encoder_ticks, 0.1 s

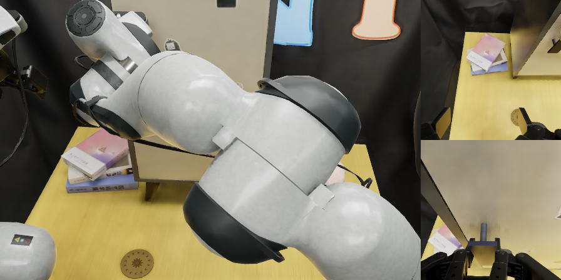R joints -69 -37 108 -101 4 144 48, 532 200 530, 68 2 -73, 3 -100 0, 31. L joints 3 -64 7 -159 3 124 6, 348 387 580, 49 -1 -87, 2 -100 2, 90. Camera -333 -71 1080, 75 7 -65, 9 -100 0
1268,1632,3278,899,2098,3687,2597,31,2086,1317,2132,236,2079,3457,2114,90

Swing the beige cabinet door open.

1368,1682,3218,801,2078,3749,2565,0,2086,1317,2132,236,2079,3457,2114,90
